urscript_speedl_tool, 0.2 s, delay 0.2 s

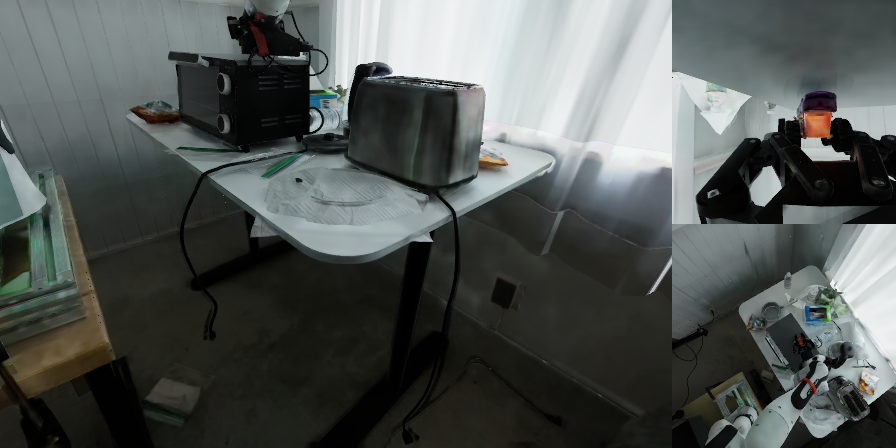R -229 1 1012, -37 42 83, -91 0 -41, 53. Camera 243, 1 48 88, 100 -3 0

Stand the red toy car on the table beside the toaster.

speedl(in_tool([-0.119, -0.002, -0.121, 0.13, -0.01, 0.56]), a=5)
rq_move(167)
